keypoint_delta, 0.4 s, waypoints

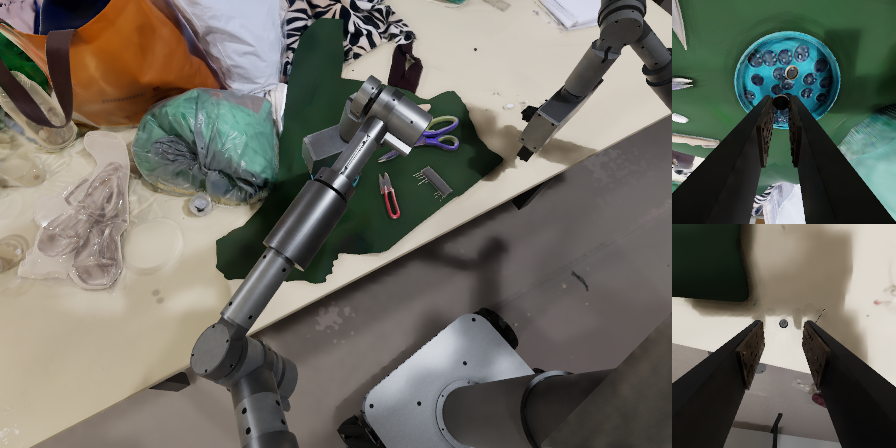R 412 709 500, 0 100 0, 72 0 69, 33. L 5 691 452, -12 95 27, -91 1 -41, 12. Base. Camera 750, 0 91 42, 100 0 0

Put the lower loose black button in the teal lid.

R496521502508501505498500495 L495505499505500503495500499 B500500500
